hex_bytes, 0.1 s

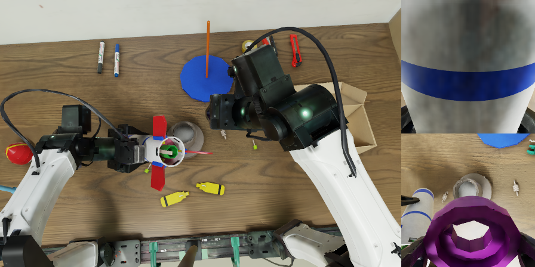R 50 523 236, -38 85 36, 93 35 13, 68. L -158 690 208, 75 63 21, -2 34 -94, 69. Camera 835, 0 94 34, 100 0 0

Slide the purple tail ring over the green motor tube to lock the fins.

7C07967E683D80478CB9C800800800800800800B5D
